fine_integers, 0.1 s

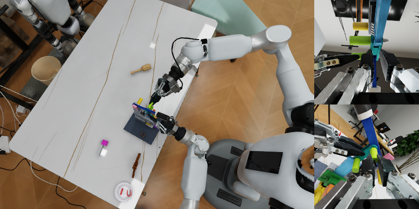R 590 -40 263, 26 95 -19, 70 -5 71, 12. L 582 -2 237, 90 -7 43, 8 100 -1, 16. Camera 450 205 1100, 13 -28 -95, -91 -41 0
58966,-4002,26292,-10880,-19267,-17653,1215,58205,-173,23688,404,11254,-772,1649

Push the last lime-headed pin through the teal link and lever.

59064,-3642,26255,-10849,-19258,-17648,0,58210,-153,23680,399,11262,-779,0
